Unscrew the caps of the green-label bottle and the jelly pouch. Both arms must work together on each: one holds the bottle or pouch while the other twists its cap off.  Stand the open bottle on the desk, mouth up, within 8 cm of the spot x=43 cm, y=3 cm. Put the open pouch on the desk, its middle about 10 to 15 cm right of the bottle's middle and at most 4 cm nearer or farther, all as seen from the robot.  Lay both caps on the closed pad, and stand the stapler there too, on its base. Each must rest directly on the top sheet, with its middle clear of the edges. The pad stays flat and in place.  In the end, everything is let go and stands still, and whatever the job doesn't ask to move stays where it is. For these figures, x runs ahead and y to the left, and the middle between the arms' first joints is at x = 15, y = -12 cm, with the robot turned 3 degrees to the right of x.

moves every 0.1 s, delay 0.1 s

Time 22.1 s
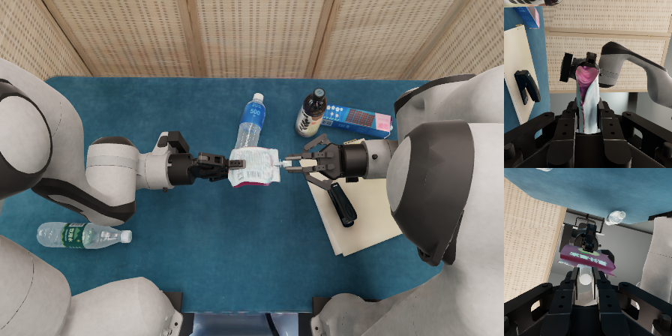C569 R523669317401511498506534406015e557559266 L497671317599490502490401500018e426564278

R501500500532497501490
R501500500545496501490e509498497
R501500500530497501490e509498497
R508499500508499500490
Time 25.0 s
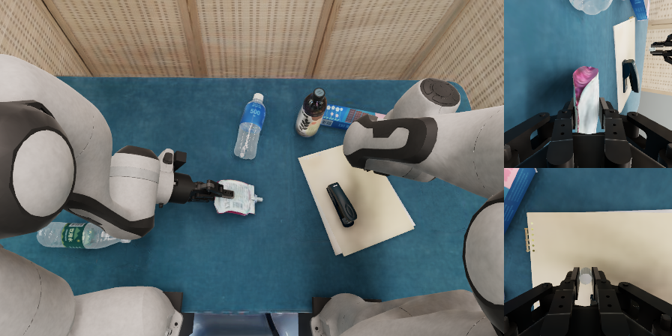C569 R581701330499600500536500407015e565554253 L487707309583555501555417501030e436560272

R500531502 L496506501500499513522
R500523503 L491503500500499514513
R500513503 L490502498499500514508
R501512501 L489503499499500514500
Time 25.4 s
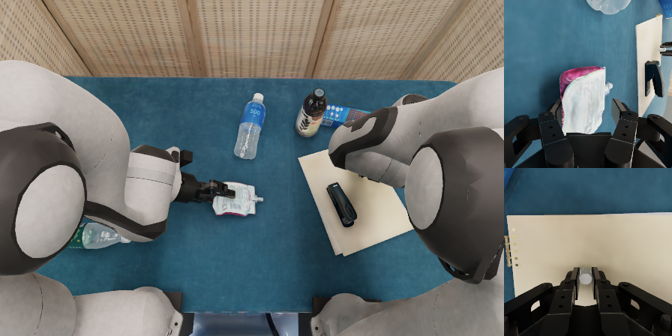C569 R581713330500600500536500407015e560559266 L485710309571570501570429501057e440558267

R500507500 L488502500499500514507
R499502501 L487501498499500514505
R500500500 L500500500500500500500
R500500500 L500500500500500500500
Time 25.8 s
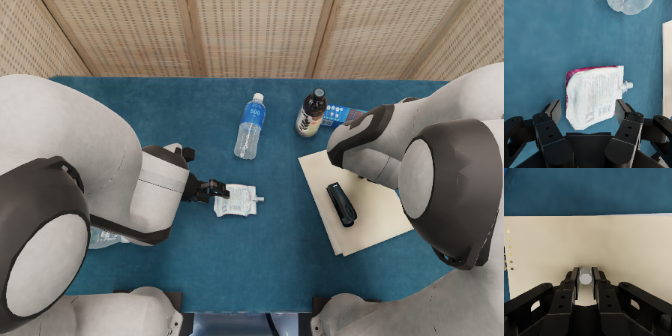C569 R582715330500600500536500407015e560561269 L480710309558581501581442501065e443556262

L495503501
L496501500500500504500
L504499498
hold
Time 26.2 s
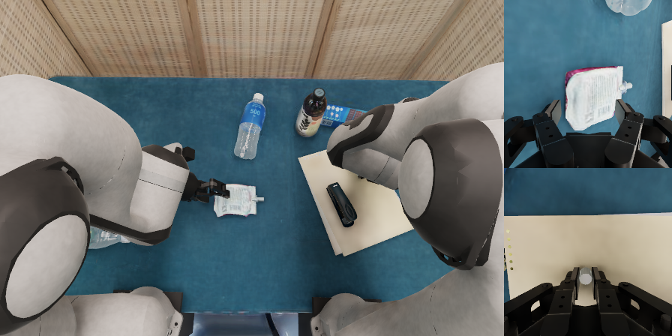C569 R582715330500600500536500407015e560561269 L480710310558582501582442501065e443556262

hold
hold
hold
R500500500500500500521 L498487506500500500520
R500500500500500500521 L496473512500500500520
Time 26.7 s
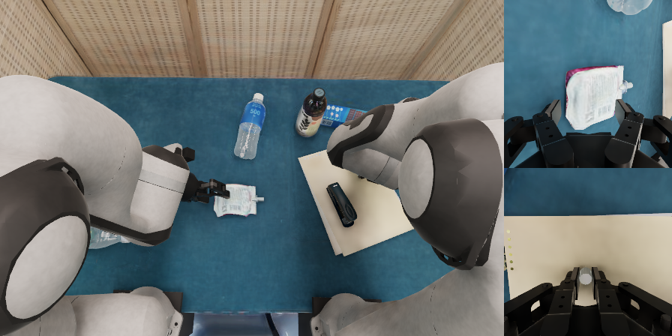C569 R582715330500600500536500407015e560560268 L480710310558582501582442502066e443555260

R500493500500500500521 L492456518500500500517
R500487500500500500512 L489452516499500500508
R499479499 L474463505499512503500
R499476498 L461475495499523506500
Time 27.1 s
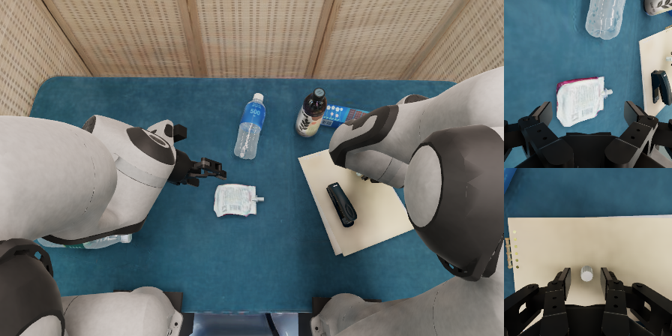C569 R582712330500600501536500407036e561559264 L476693317557582501582443498085e443552244

R500466498 L446490485498529508500
R500458499 L441494481500533509500
R500452498 L439498476500535510500
R500453498 L439496477500534510500
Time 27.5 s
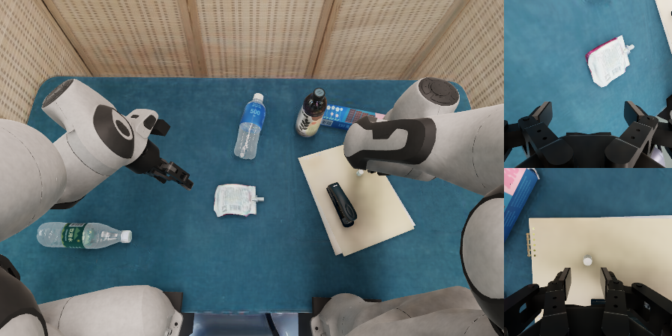C569 R582697331500600501536501407035e567553249 L454689310541589479579453460085e441551238

R501462498 L439496478500533510500
R501470499 L438496478501534510500
R501486499 L438497477501534511500
R500497500 L438497477501534511500
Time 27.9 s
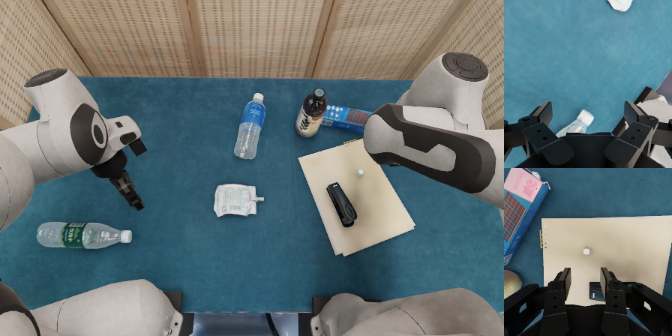C569 R582682330499600501536501407035e573552234 L428687302513593466553464423085e441551234

R501502500 L439497478501533510500
L439498478501533510500
L449498481502527508500
L460499485502522507500
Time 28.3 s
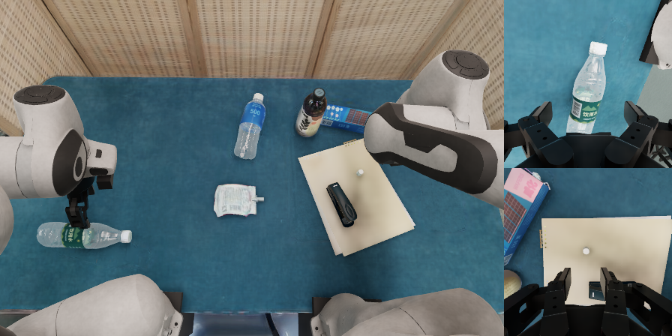C569 R582681330500600500536500407035e573552233 L404686293482593469514471405085e444552226

L479499492501511503500
L493500498
hold
hold
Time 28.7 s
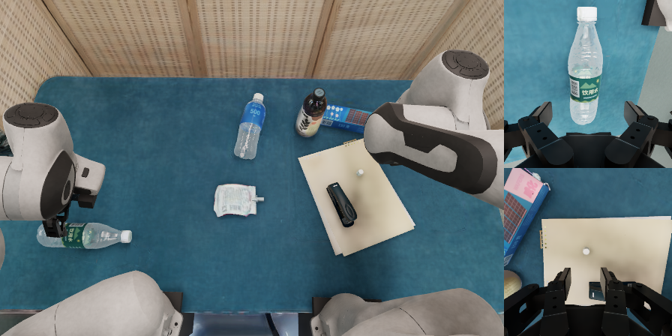C569 R582681330500600500536500407035e573552233 L396686290474593473502473404085e446553221

hold
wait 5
L498512497500501500500
L495524494500502500500
L491536491
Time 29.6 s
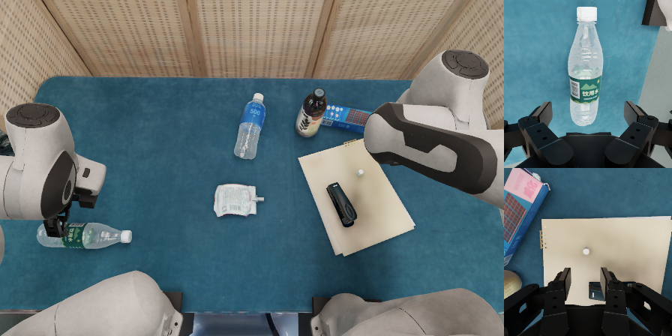C569 R582681330500600500536500407035e573552233 L396688290474593473501472404085e445552224

L489537491500501501500
L489535492
L490534492
L490531492
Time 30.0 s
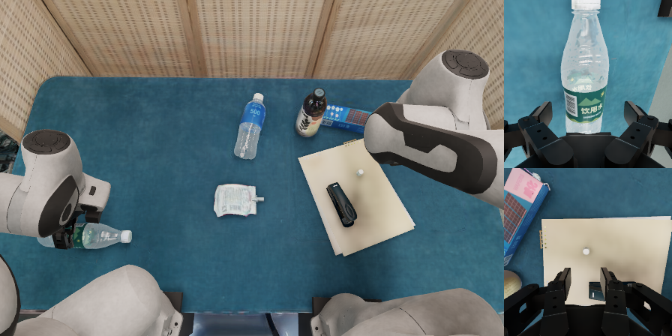C569 R582681330500600500536500407035e573552233 L392703285474593472500471404085e435551240

L490528493
L494515498501501500460
L498504501501501500460
L500497501501501501460
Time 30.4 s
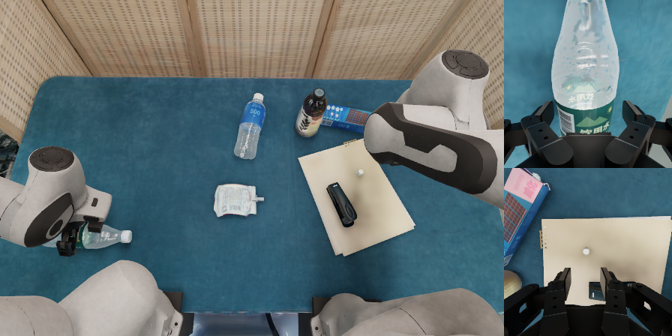C569 R582681330500600500536500407035e573552233 L389713283474593473500472404077e424554251

L501498499500500500460
L501500499500500500460
L501500499500500500460
L500500499500500500460
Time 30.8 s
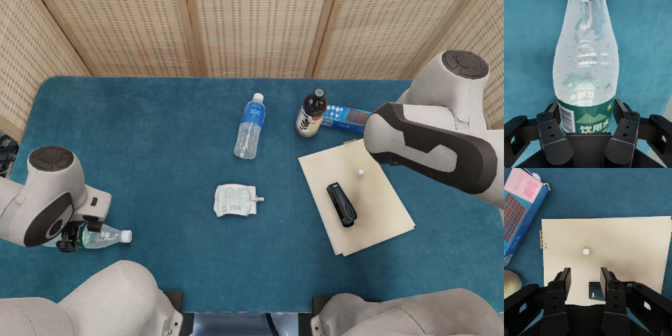C569 R582681330500600500536500407035e573552233 L389712283474593473500472404059e425553250

L500500499500500500460
R488494498500502500519 L500488505
R476488496500504500519 L500475512
R460479492500505500516 L504463519
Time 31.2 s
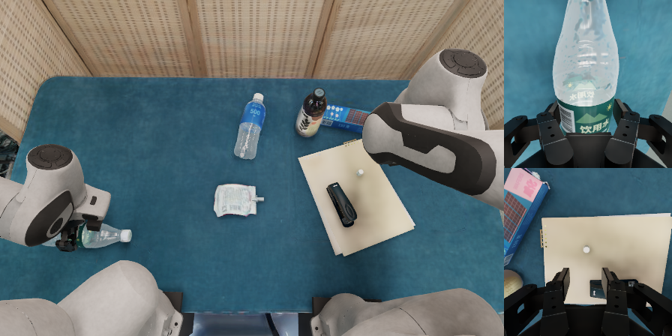C569 R579680330500600500534500406043e573552232 L389710285474593473500472404059e428553248

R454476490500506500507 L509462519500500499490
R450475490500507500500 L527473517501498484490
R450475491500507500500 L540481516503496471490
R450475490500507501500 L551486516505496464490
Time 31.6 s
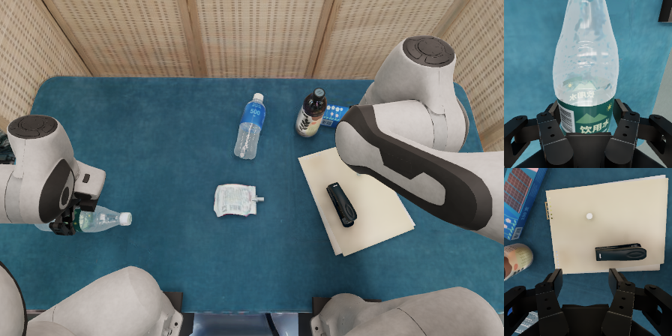C569 R560670327501600500525500403054e573552222 L396697292485595474498473404059e438551236

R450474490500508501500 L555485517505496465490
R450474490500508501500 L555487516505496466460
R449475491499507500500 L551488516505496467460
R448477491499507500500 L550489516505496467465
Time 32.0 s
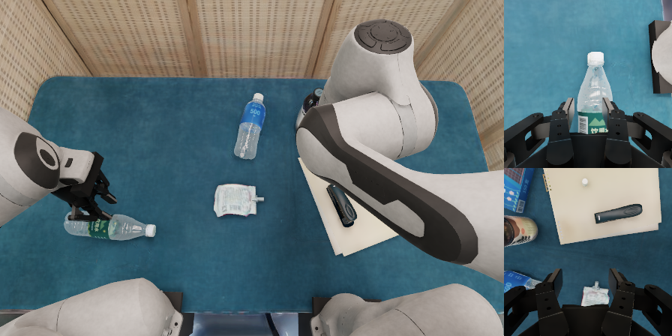C569 R538659323500600500513500401054e573553216 L418691297536591481493482402030e435551232

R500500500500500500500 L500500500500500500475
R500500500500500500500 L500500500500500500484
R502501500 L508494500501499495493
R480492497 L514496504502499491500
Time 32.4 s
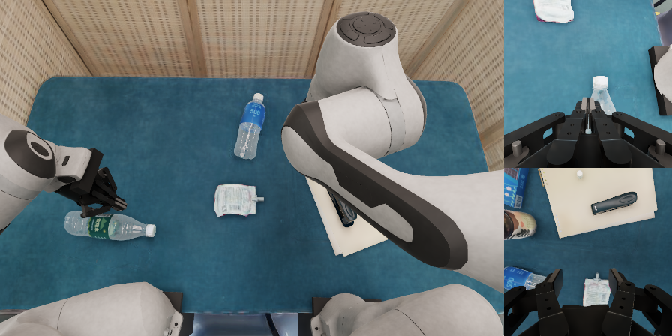C569 R533657322501600500509500400054e572553216 L426690298550585483492484402001e433551235

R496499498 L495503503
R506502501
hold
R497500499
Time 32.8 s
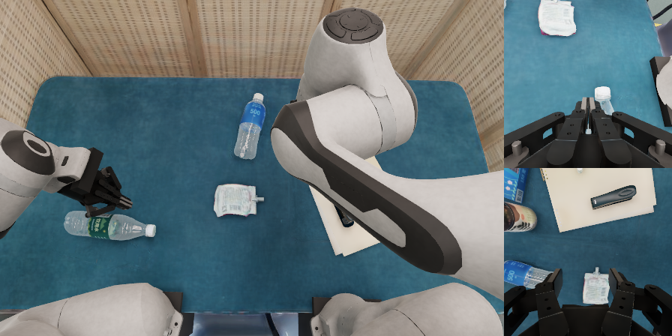C569 R530655321501600500509500400054e571553216 L427690299552583483492485401001e432551236

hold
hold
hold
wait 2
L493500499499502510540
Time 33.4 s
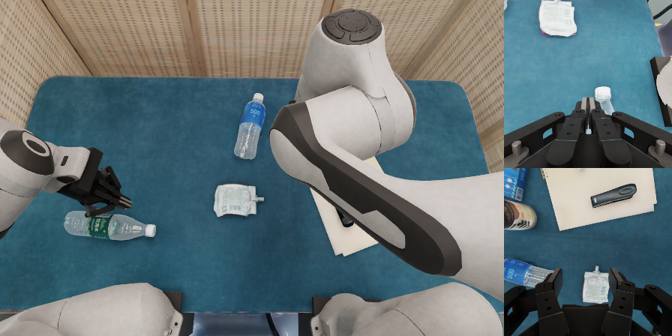C569 R530655321501600500509500400054e572553216 L427690299553583484492486401001e433551235

L486500498498504519540
L485500498498505524540
L485501496498505522540
L483503497499505523540
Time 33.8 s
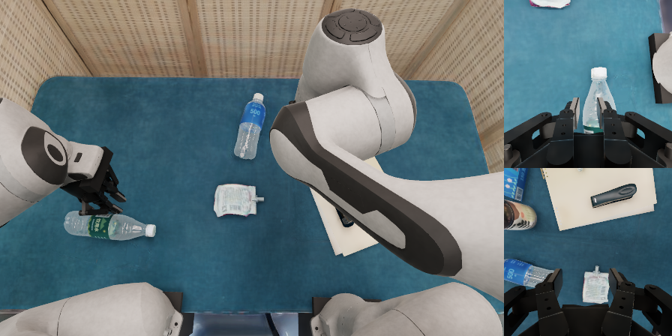C569 R530655321501600500509500400054e572553216 L422689299532593480491482402022e436551229

L483501498499504523540
L484500497499504523540
L483501497498505522536
L483501499498505523528
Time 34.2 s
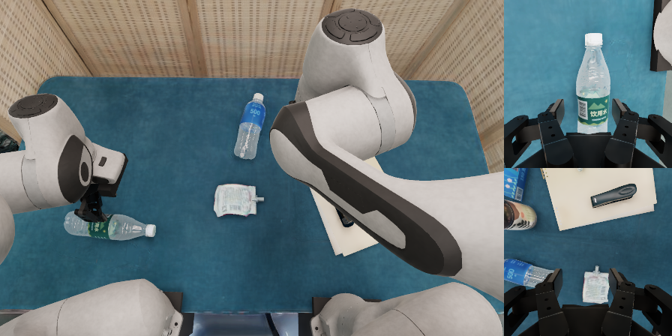C569 R530655321501600500509500400054e572553216 L414690297494597476491476403062e442552225

L483501499499505523519
L491501500500503513510
L498502500
hold
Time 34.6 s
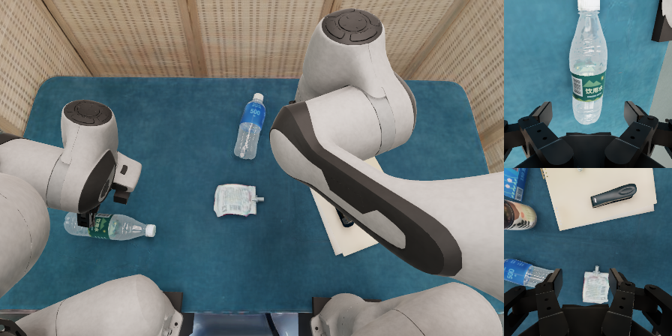C569 R530655321501600500509500400054e572553216 L409690297469592476492472404085e447552226

L501500502
L502500502
hold
hold
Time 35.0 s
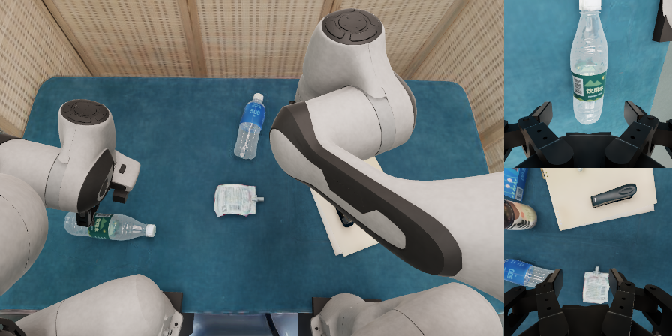C569 R530655321501600500509500400054e572553216 L409690297470592476492473404085e447552227

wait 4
L499511496499499499500
L497522491
L494532490500499498500
L492531491
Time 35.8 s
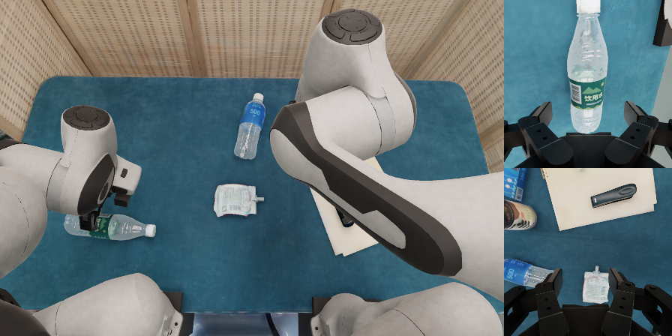C569 R530655321501600500509500400054e572553216 L409696295472593475492471404085e444551232

L491529493
L490529493
L491528494
L490526495
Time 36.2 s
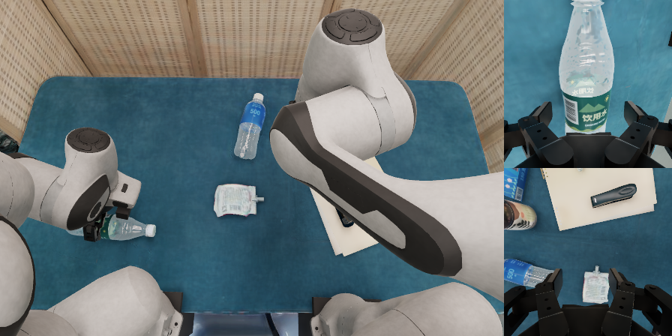C569 R530655321501600500509500400054e572553216 L406708291473593475492472404085e436552246

L494514498501500501460
L497504500501500501460
L499497501500501501460
L500498499500500500460
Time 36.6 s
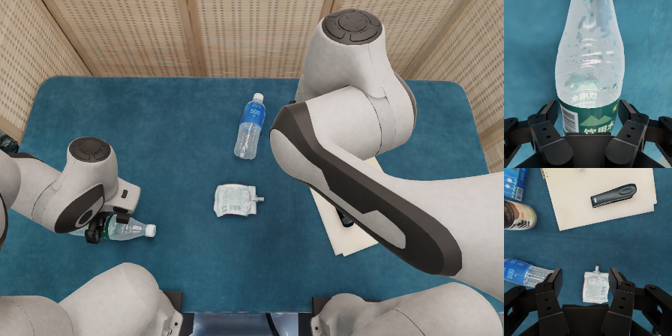C569 R530655321501600500509500400054e572553216 L404714290472593475492472404067e429554254

L501499498500500500460
L501500499500500500460
L500500499500500500460
L500500500500500500460
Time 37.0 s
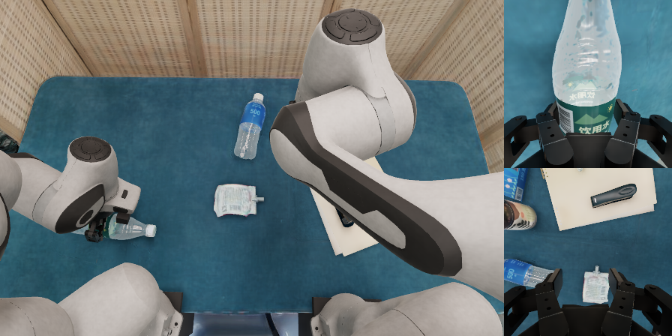C569 R530655321501600500509500400054e572553216 L404713290472593475493472404060e430553253

hold
R494498499 L500487504
R488497498 L499474509
R479495497500501500500 L504462513500500499490
R477495496 L510462512500500498490
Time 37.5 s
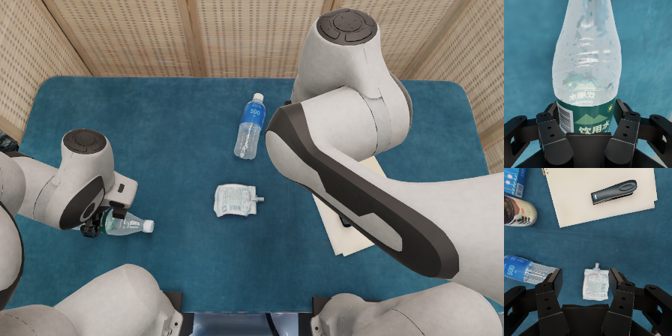C569 R527655321500600500509500400054e571553216 L404706293472593476493473404060e435552247

R473495496499502500500 L523473511500498484490
R470494495499503500500 L531481511501496471490
R467494495 L538487511501495464490
R467494495500502499500 L540488511501497466490
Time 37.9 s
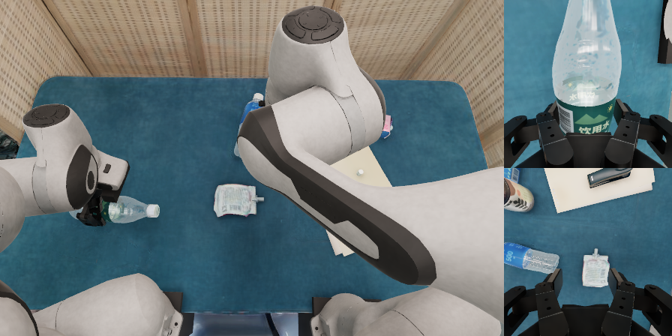C569 R515652319500600500507500400054e569552218 L414696297500597476489476403060e440551234

R467495495 L544488513502497467490
R467495495500502500500 L541489513502495467490
R466496494499503500500 L540488513502496467490
R467497495 L540488514502496467490
